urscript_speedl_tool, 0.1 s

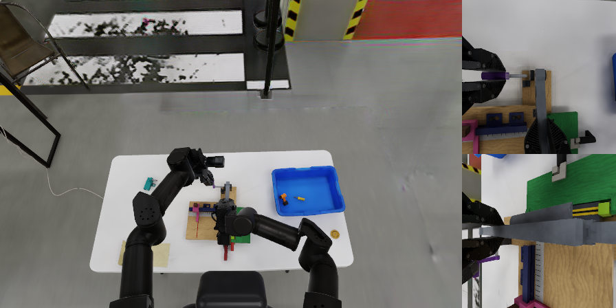R -47 1233 443, 2 82 58, -100 0 3, 18. L -125 1228 542, 27 96 -1, -4 0 -100, 14. Camera 1339, -2 87 49, 100 2 0

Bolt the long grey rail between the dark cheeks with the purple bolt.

speedl(in_tool([0.012, -0.001, 0.013, 0.00, 0.00, 0.00]), a=5) # right
rq_move(255) # right
speedl(in_tool([0.000, 0.000, 0.000, 0.00, 0.00, 0.00]), a=5) # left
rq_move(255) # left
